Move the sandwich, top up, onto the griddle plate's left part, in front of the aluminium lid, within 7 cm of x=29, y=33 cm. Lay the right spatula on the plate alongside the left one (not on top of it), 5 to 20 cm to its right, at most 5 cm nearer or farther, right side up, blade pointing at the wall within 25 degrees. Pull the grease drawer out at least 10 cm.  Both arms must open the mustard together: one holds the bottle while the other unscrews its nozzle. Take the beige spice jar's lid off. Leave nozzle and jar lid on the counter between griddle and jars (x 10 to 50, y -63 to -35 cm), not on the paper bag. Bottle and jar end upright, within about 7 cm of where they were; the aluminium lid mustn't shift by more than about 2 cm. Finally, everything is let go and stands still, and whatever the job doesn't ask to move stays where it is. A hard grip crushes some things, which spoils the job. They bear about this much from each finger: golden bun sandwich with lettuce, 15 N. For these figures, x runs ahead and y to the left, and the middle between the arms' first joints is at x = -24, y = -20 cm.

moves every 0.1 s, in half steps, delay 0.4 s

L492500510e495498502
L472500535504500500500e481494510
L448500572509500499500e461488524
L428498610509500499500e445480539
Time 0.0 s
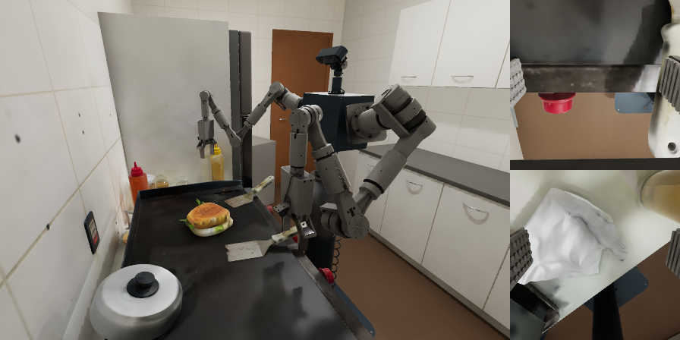C520 R433604585499600498541502591082e472582595 L526605395501600501466500594083e558585388

L420496643510500497500e432472552
L423494670511498493500e424464562
L433492688509494493500e421454571
L449492697505492491500e424448579
L465494694502488488500e428442585
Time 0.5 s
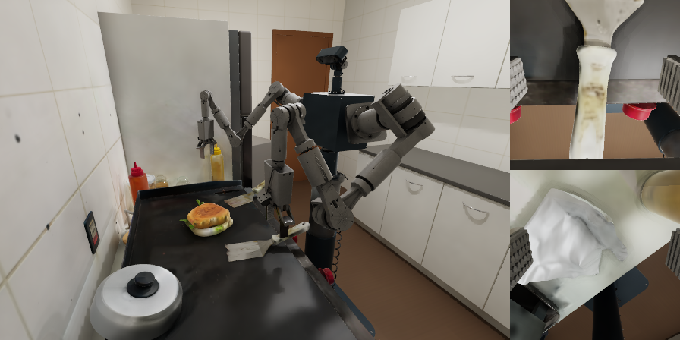C520 R433604585499600498541502591082e472582595 L511605419502600508464493593082e548580396

L480496682500484487500e437438585
L494500666495482490500e446438584
L502506646493480491500e456440580
L503508618492480493500e467446571
L503508591491482495500e476454559
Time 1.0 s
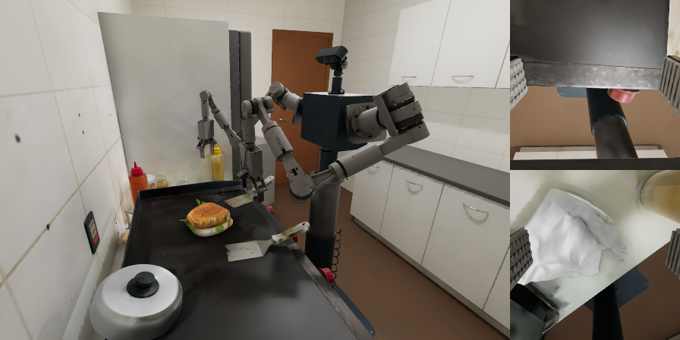C520 R433604585499600498541502591082e472582595 L499604471510598515452491587082e530568416

L502508565492486497500e484464543
L500504534496492500500e491480524
L497502508e498494506
hold
L497500497
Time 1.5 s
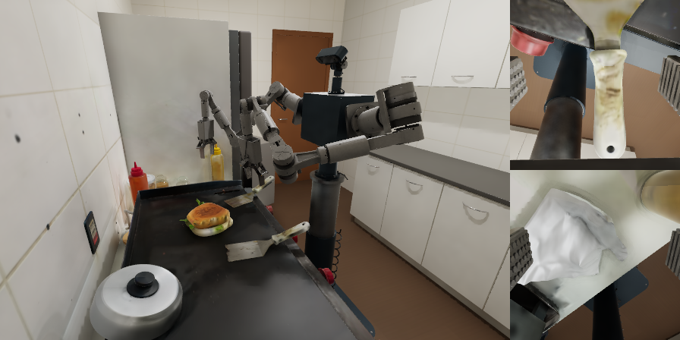C520 R433604585499600498541502591082e472582595 L501606502513598511437500578082e521556433

L497500497
L497500497
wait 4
L500512500500500500478
L500524500500500500478
L501528498501500498483
L501528498e498494482
L501520498500498500506e494484481
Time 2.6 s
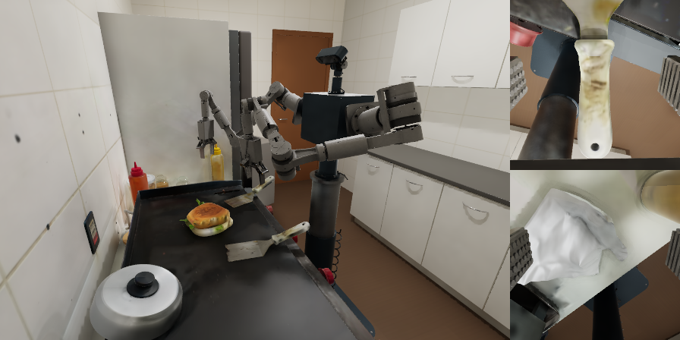C520 R433604585499600498541502591082e472582595 L501607503513599511436500577078e521554435

L496518492
L499518497
L501520498
L500520500e497492490
L500518500e496486488
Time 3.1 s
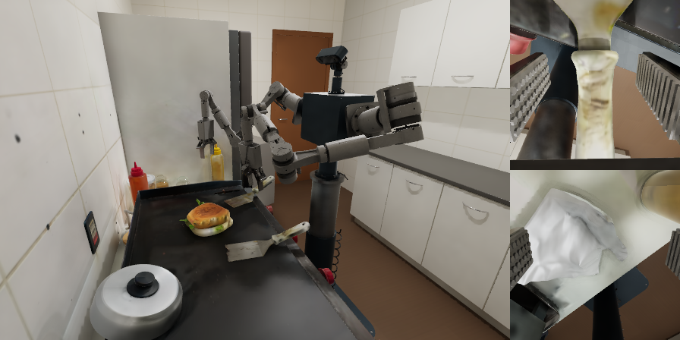C520 R433604585499600498541502591082e472582595 L501613503513599511436500577058e521554432

L498514495
L499512497
L500506500500500500460
L500502500500500500460
L500500500500500500460
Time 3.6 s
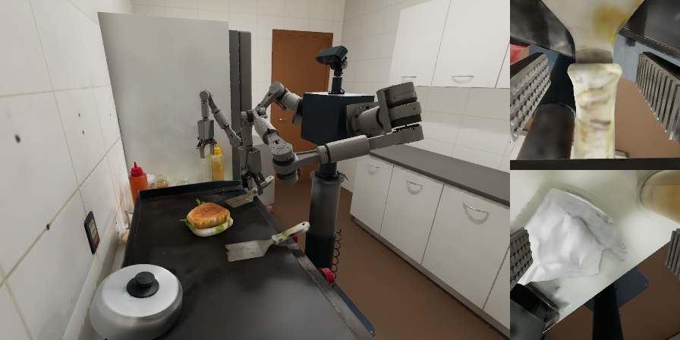C520 R433604585499600498541502591082e472582595 L501618502513599511436500576058e521554431

L500500500501500498466
L500500500500500500466
L501500498500500500466
L501488498
L500476500
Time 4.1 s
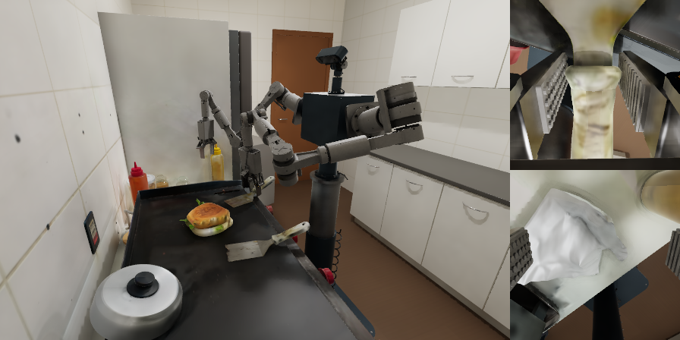C520 R433604585499600498541502591082e472582595 L501619503513598511436500577034e521554431

L499472502e489466494
L497470501e488462493
L495480496
L498492499
hold
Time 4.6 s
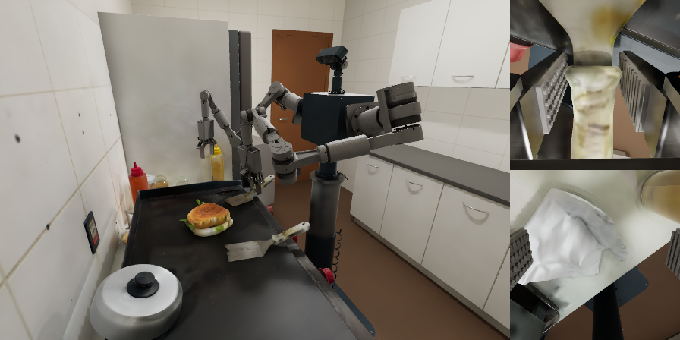C520 R433604585499600498541502591082e472582595 L501615503514598511436500577034e521553430

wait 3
L511494487501506498490e502504490
L536480447503520492490e508514460
L565464398505538487490e519526424
L581452355507552486490e531536398
L588448325508558490490e545540384
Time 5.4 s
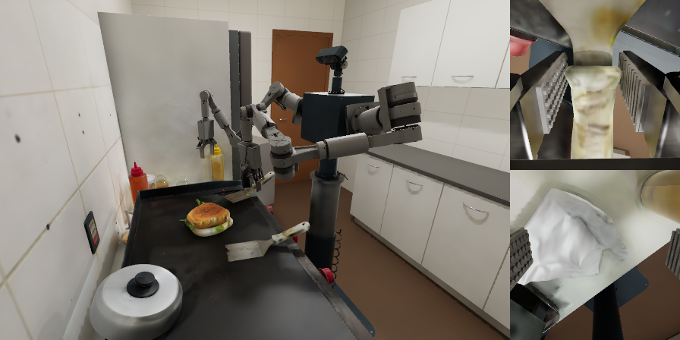C520 R433604585499600498541502591082e472582595 L501612501514598511437501578034e520550426

L584454313508558495490e556538382
L573464320504554500490e558532394
L557474351501542503490e551524419
L534486408499526502490e535514451
L512496466500508500490e513506481
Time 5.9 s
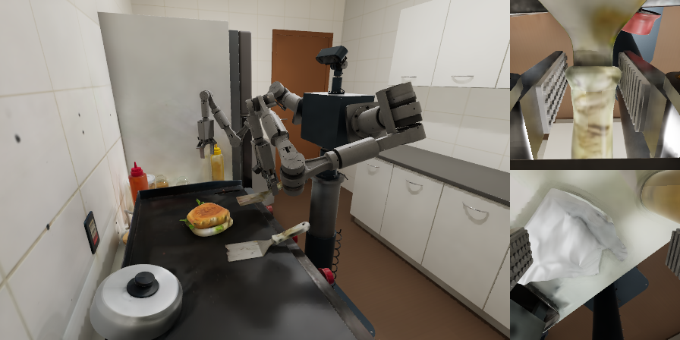C520 R433604585499600498541502591082e472582595 L522600462528596504482501598034e527556406

L502500494
hold
hold
hold
R495500496e500500500
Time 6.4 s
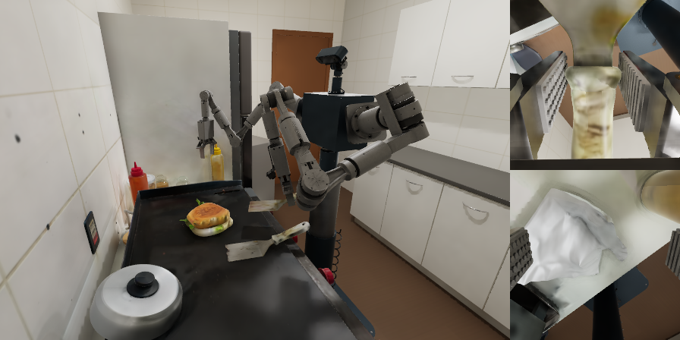C520 R433604585499600498541502591082e472582595 L530597441527596498503501600034e535561392

R484500486500494504500e499498497
R466500470500488511500e498496495
R451498452499484515500e496492492
R442498432496480518500e495488490
R438496407493476519500e494486487
R438494384491474520500e492484486
R445494360486472520500e492482486
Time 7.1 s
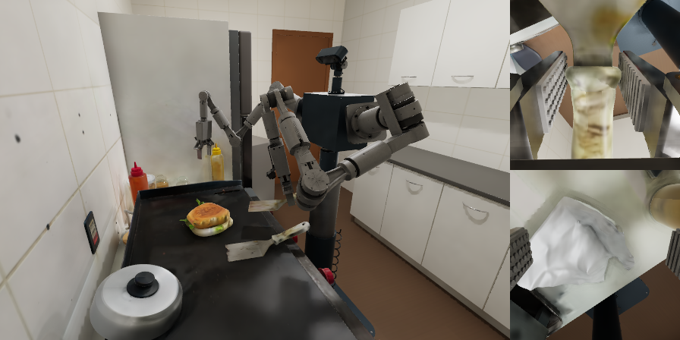C520 R427605579492600497535505594082e472581594 L530597441527596498503501600034e535561392

R461494339480472518500e492482486
R480492322476474514500e493480485
R500494315473476509500e491478484
R520494311471478504500e491476484
R538496316469482497500e490476486
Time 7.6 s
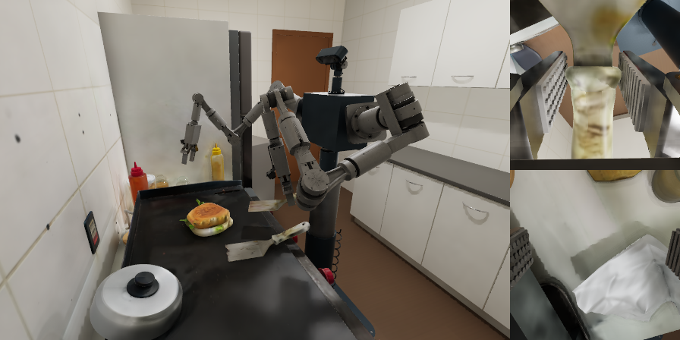C520 R411603545475595481509522597082e470577591 L530597441527596498503501600034e535561392

R552498325467486492500e490476486
R559498340468490488500e491478488
R563500359470496483500e491476488
R558500376472502479500e491476488
R549502396476506478500e493478489
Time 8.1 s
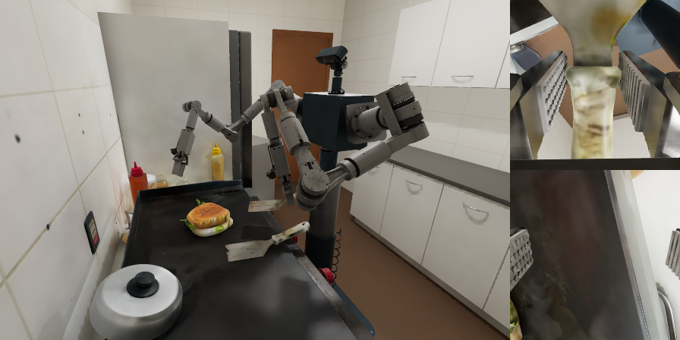C520 R417601495480584449492550586082e468572587 L530597441527596498503501600034e535561392

R538504414479508477500e493478491
R528504429480510478500e494480493
R516506444485512482500e494482493
R507504458488512485500e496484494
R503504469490512486500e497488497
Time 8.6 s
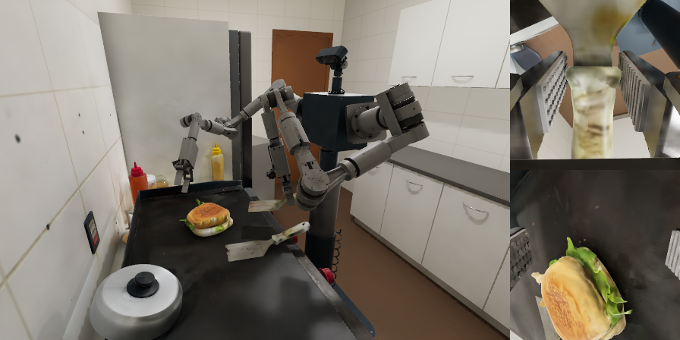C520 R430601464492571430504570571082e466566585 L530597441527596498503501600034e535561392

R499504480493508489500e496492499
R497502490496504494500e498496499
R497500497e500498500
hold
hold
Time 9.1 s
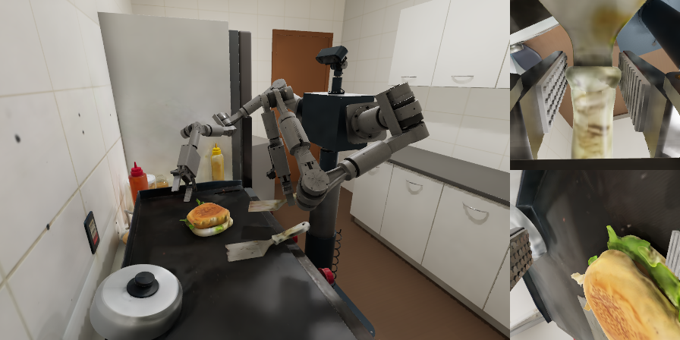C520 R433602452494563422523577560082e465563583 L530597441527596498503501600034e535561392

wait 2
R500500500500500500460 L494510500
R500502500502500501460 L487520500
R500502500502500501460 L485524499
R500500500499500502460 L491516501
R500508494499500502466 L491516501
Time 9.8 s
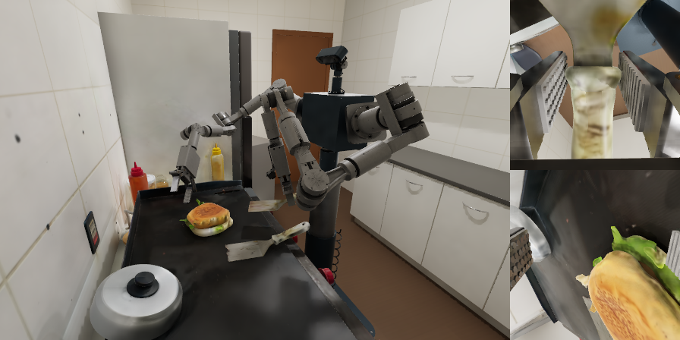C520 R433602451494562421525577559073e465562583 L530597441527596498503501600034e536561392

R500518487500500500480 L487520500
R501520485 L485524499
R502512490 L491516501
R502514490 L491516501499500502490
R500518487 L487520501
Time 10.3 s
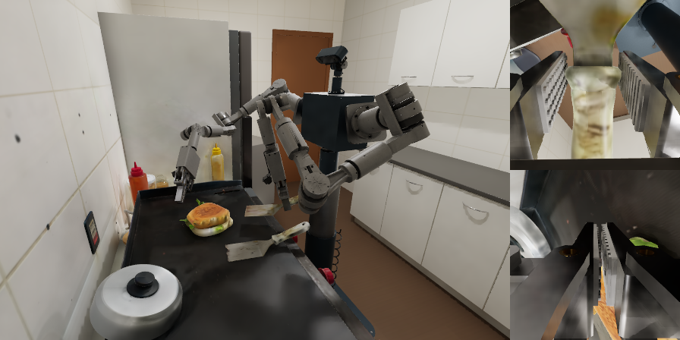C520 R433604450494562421525577559000e465562582 L526603441527596498503501600034e537563393

R501520485 L485524501
R502512490 L490516498
R502512490 L492516499
R501516485 L487520501
R501520485 L485524501
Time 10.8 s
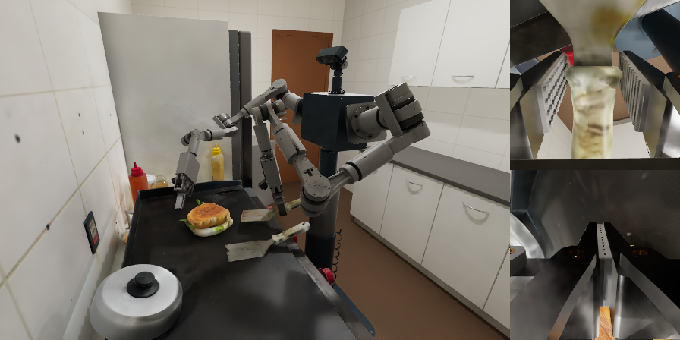C520 R433608447494562422524577559000e468563578 L523608441526596498503501600034e538565393

R502514490 L491516501
R506514489 L496514500
R511518487 L494518500
R511518487 L494518498
R517510494 L485508499
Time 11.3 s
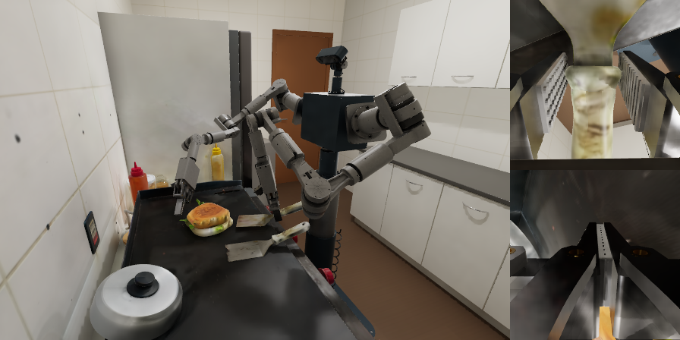C520 R433612444494562422525577559000e470563575 L520612441527596498503501600034e538567394

R522506498 L476502502
R524504498 L473500503
R515504499 L480500501
R506502500 L481500499
L477500500
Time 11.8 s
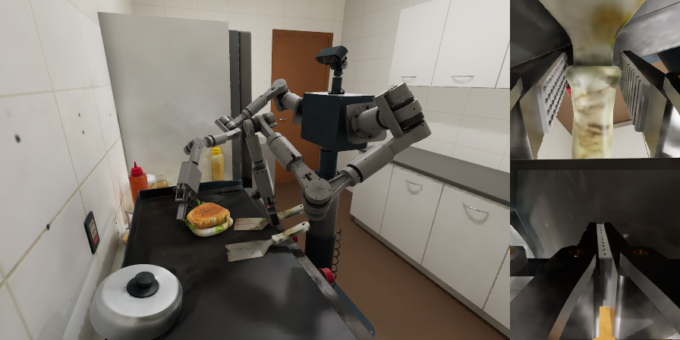C520 R437614441494561421525577558000e472564573 L516616441527596498503501600034e538567395

L471500502
L480500501
L480500501
L474500501
L471498502
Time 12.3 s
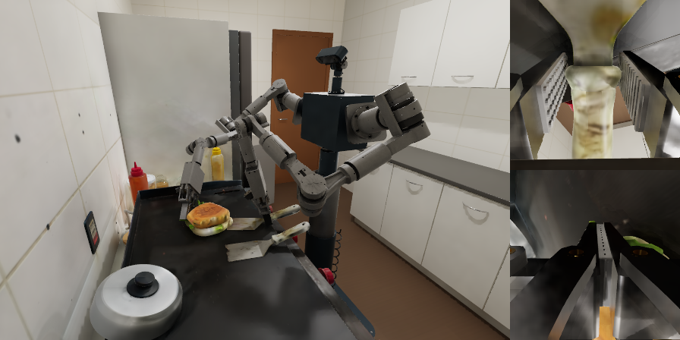C520 R438615441494561421525578558000e472566574 L510616441527596498503501600034e536565397

L480498501501502503490
L480500501
L477502500
L472500500
Re493492502 L480498501
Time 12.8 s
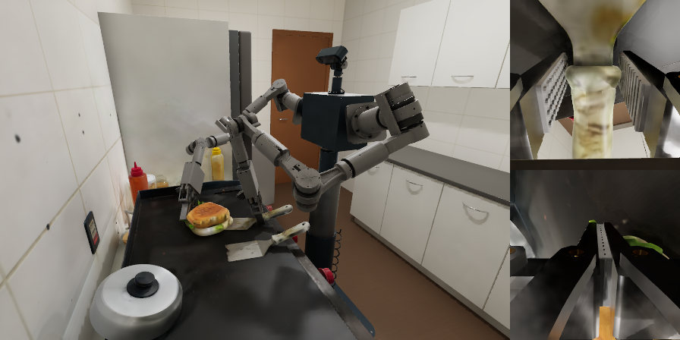C520 R438615441494561421525578558000e472566574 L505616442527596498504501600034e533562399

Re493490502 L480498501
L474500501
L471500502
L480498501
L480498501
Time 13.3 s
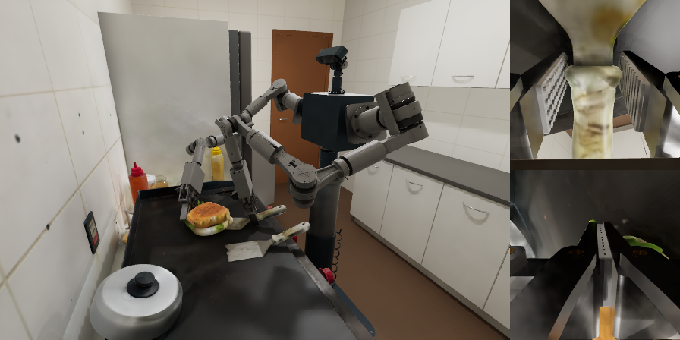C520 R438615441493561421524578558000e471565574 L499616442526596499504500600034e531560401

L474500501
L471500502
L480500501
L480498501
L474500501
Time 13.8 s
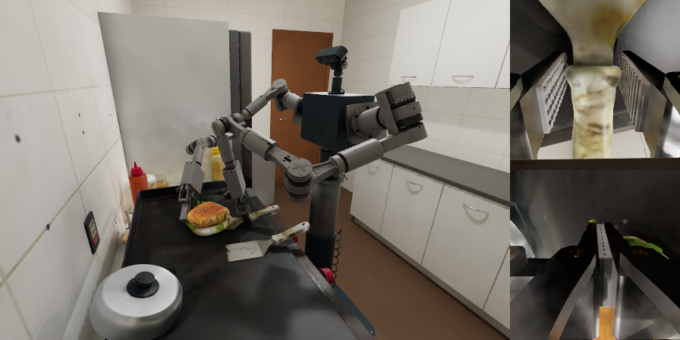C520 R438615441493561421524578558000e471565574 L493616442526596499504500600034e528557404

L471500502
L480498501
L480498501
L474500501
L471500502
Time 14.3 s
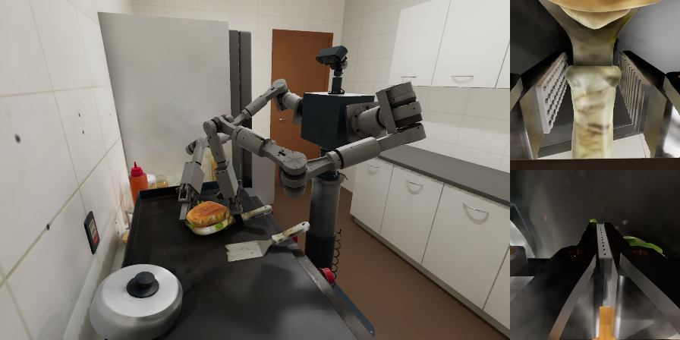C520 R438615441493561421524578558000e471565574 L486616442526596499504500600034e525554408

L480498501
R489496500 L494496500
R477494500 L500496500
R472494500 L502494501
R483496500 L502496501
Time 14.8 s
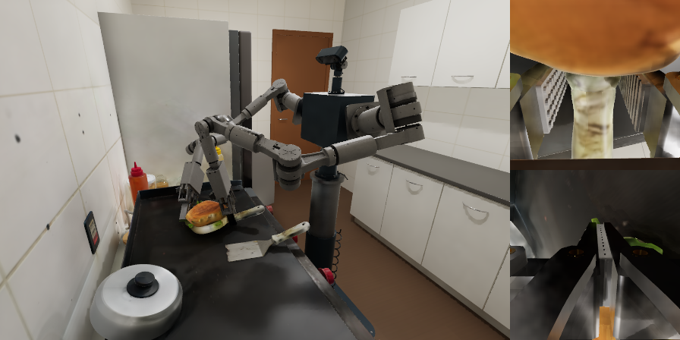C520 R438615441493561421524578558000e471564574 L481616442527596499504500600034e523551412

R488488504 L502488501500500511490
R484482509 L504476500499500519490
R485486505 L503484497500500513490
R487486506 L503486497502500511490
R486480508 L505478498502500518490
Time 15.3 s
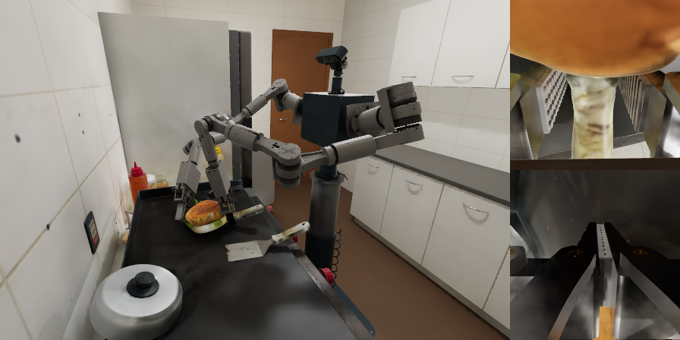C520 R434614442494562422524577559000e471562573 L481615443523597499504501600034e523551411

R487488506 L503484499500500513490
R490490503500500500540 L501496498
R492490504500500500540
R492490504499500502540
R492492504500502500540
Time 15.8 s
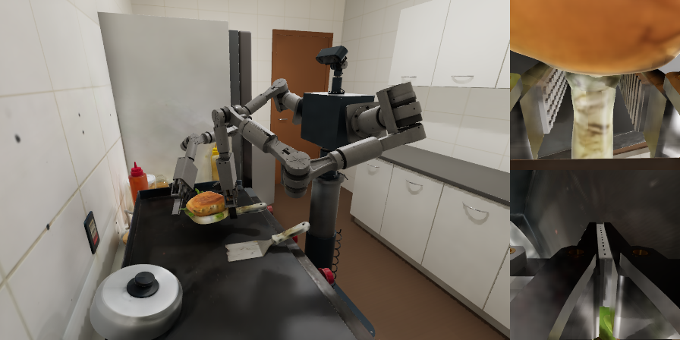C520 R431611444494562422524577559000e469560574 L482610442511599499504501600034e527553403

R493490502500502500540
R493492502500500500531
R495494502500500500515
R495494502
R495494502
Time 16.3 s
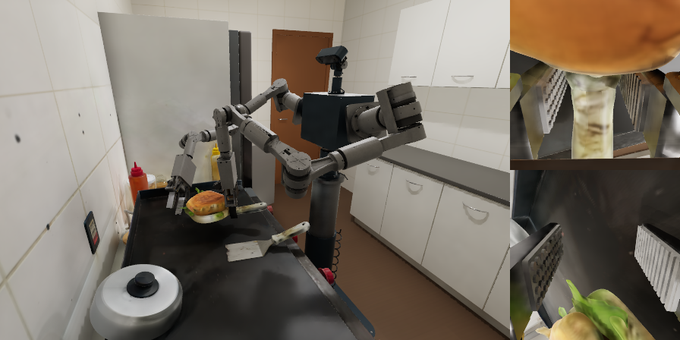C520 R429608444493561421525577558064e468559574 L482610442510599499503501600034e527553402

R495494502
R495496502
R496496500
R497496501
R497494501
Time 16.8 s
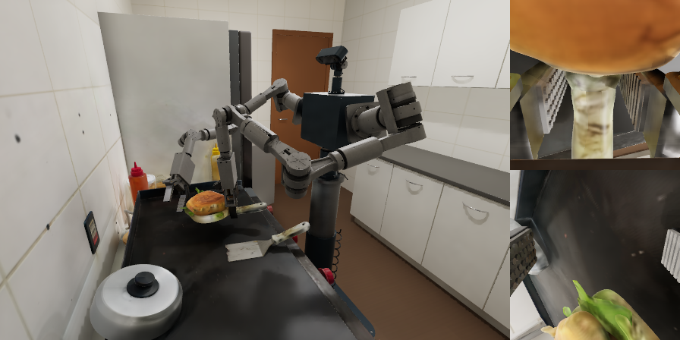C520 R428607445493562422525577559078e467558575 L482610442510599499503501600034e527553402

R495496502
R495496502
R496494500
R496494500
R496496500
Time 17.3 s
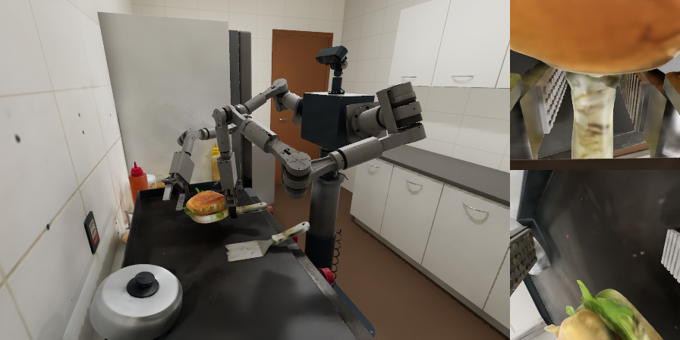C520 R428606445493562422525577559078e467558575 L482610442510599499503501600034e527553402

R497496501
R497496501
hold
hold
hold
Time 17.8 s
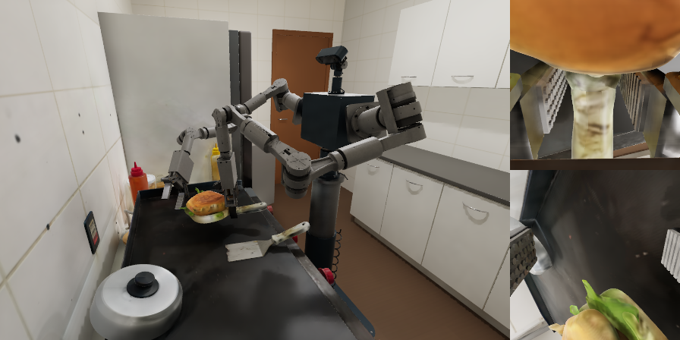C520 R427605446493562422525577559078e467557575 L482610442510599499503501600034e527553402

hold
L501498496500496500490e501502496
L501496481502486501490e507504486
L501494462502470501490e514508473
L504492444503456499490e523510461
L507490428503446499490e528512453
L513488413503438499490e537514445
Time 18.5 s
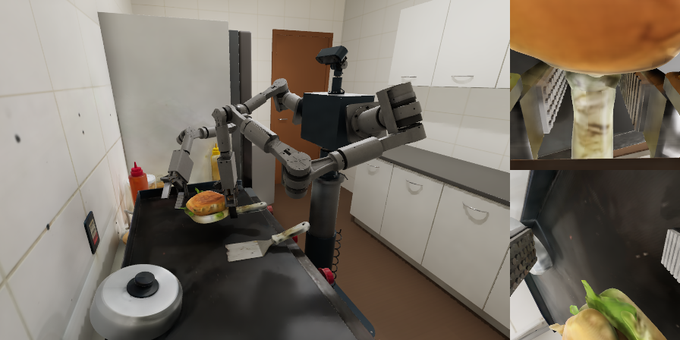C520 R427605446493562422525577559078e467557575 L482609441510600500499500600034e528554400

L516488404503432499490e544514439
L521486397503426499490e548512439
L527484393503424499490e552512440
L530482394501426498490e553510443
L533482397501430498490e552506447
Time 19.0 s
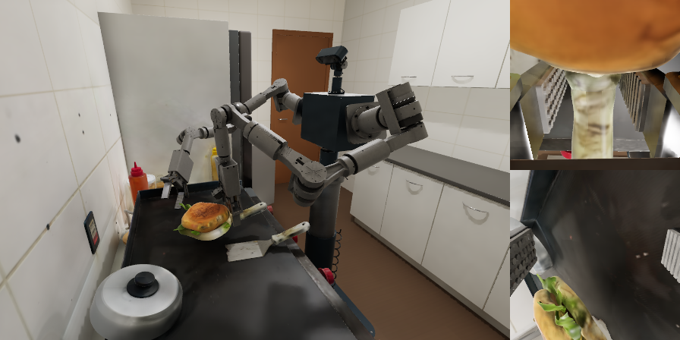C520 R427605446493562422525577559078e467557575 L484607424509599506454499589034e535556390

L533482404500434500490e550506452
L534484414500442500490e545504459
L532486431501454498490e538500467
L526490448501464498490e528498476
L514494469500480500490e516500487
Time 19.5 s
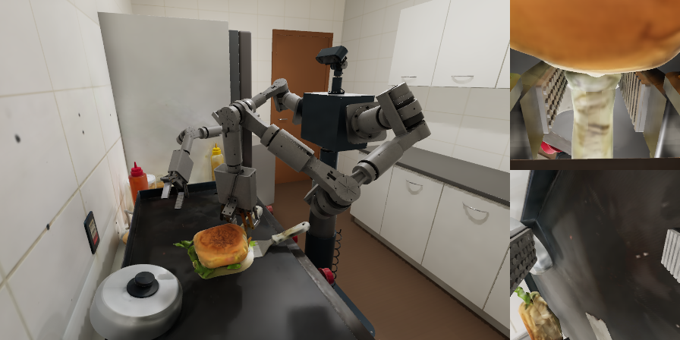C520 R427605446493562422525577559078e467557575 L492602394504599511406500533034e548559375

L504498489500494500490e506500496
hold
hold
hold
hold
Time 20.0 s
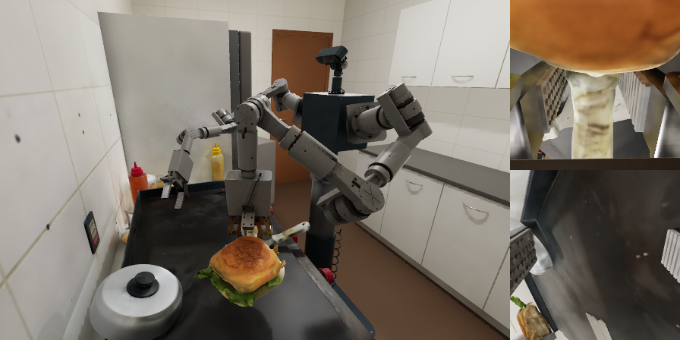C520 R427604446493562422525577559078e467557575 L498599383502599512400501507034e555559369

L501510498511500500490
L500522496522500499490
L502518494516498497490
L502518494516498497490
L500522494523500500490
L501516496515498499490
L501516496516498497490
L500522496524500498490
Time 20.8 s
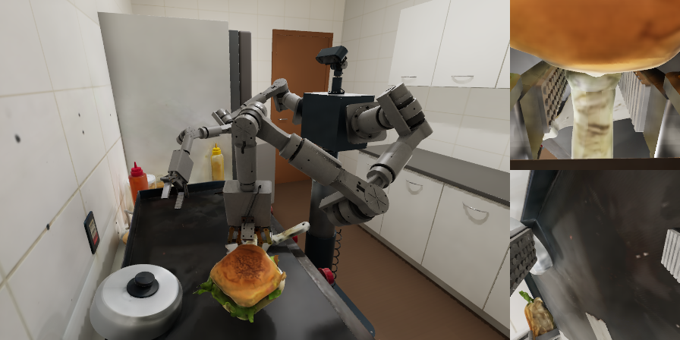C520 R427604446493562422525577559078e467557575 L497603382502597525400501507034e557560368

L501518496516498497490
L501506509
L500500523
L502500529
L502502518
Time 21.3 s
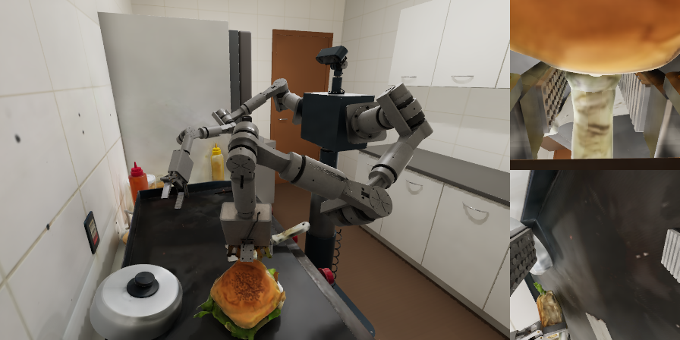C520 R427604446493562422525577559078e467557575 L498608380504591541400502506034e558561367

L502502518
L502500524
L502500529
L502502518
L502502518
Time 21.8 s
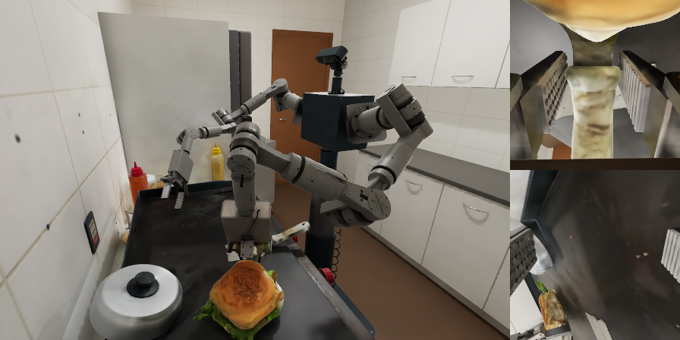C520 R427604446493562422525577559078e467557575 L498608385503591541400501505034e558563368

L502500524
L502500530
L500502517
L500502517
L502500524
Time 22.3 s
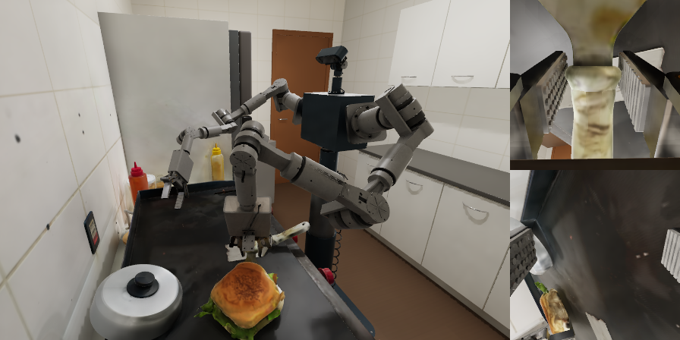C520 R427604446493562422525577559078e467557575 L498608391503591541400501505034e559565370

L502502529
L502502518
L502500518
L502500524
L502502529
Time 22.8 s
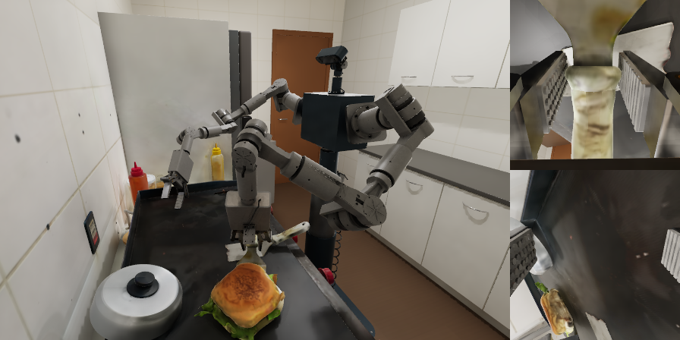C520 R427604446493562422525577559078e467557575 L498608397503591541400501505034e558568372

L502502518
L502500518
L502500524
L502502529
L502502518
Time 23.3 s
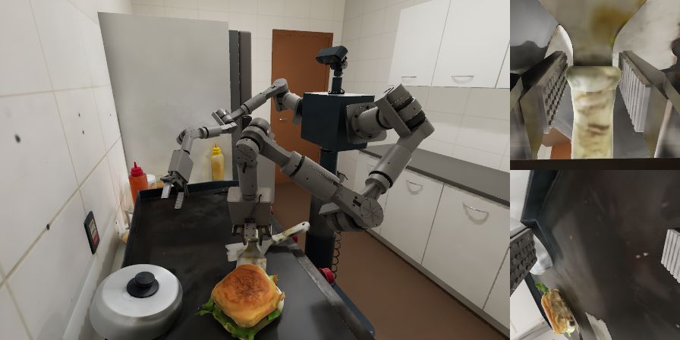C520 R427604446493562422525577559078e467557575 L499609403503591541400501506034e558570373

L502502518
L502500524
L501500526
L500500517
L503502516
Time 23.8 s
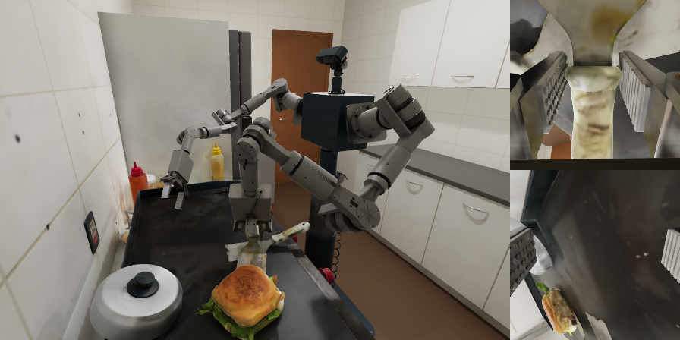C520 R427604446493562422525577559078e467557575 L499609408503591541400501505034e558571375

L501502520
L501502520
L502500518
L501500515
L501500509
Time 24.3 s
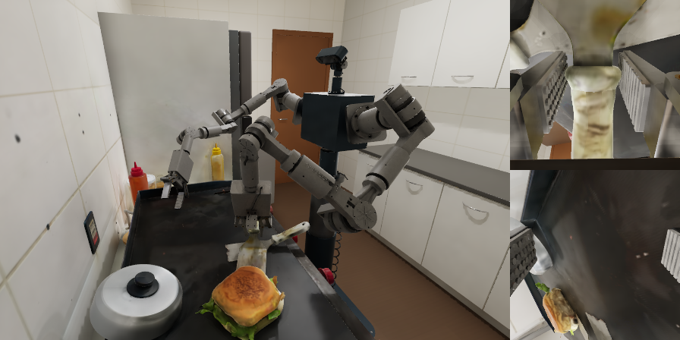C520 R427604446493562422525577559078e467557575 L499609414503591541400501505034e557573377

L501490509497500501490
L502480511496500500490
L501484509
L498484510496502500490
L500480513493500502490
